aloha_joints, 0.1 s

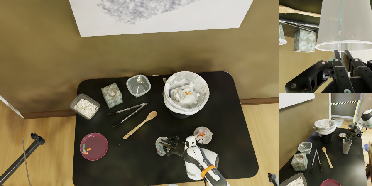R joints -130 58 75 -162 0 154 -113, 375 -36 190, 44 75 -49, -87 50 -2, 14. Camera -23 97 1602, 46 0 -89, 0 -100 0
[-2.268, 1.014, 1.306, -2.836, 0.004, 2.687, -1.967, 0.15]

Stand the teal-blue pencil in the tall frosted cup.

[-2.479, 0.988, 1.538, -2.855, 0.026, 2.518, -1.846, 0.62]
